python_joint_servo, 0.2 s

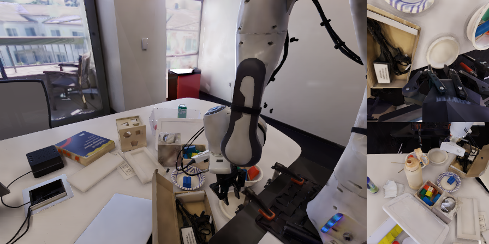R joints 19 29 -3 -156 -5 168 -144, 269 74 86, -26 -12 -96, -24 -95 18, 45. Camera 36 535 641, 66 -59 -46, -66 -75 4
arm.servo_j([0.337, 0.511, -0.053, -2.726, -0.085, 2.927, -2.521])
arm.gripper.move(0.045)

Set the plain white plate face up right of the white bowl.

arm.servo_j([0.343, 0.543, -0.051, -2.712, -0.118, 2.950, -2.552])
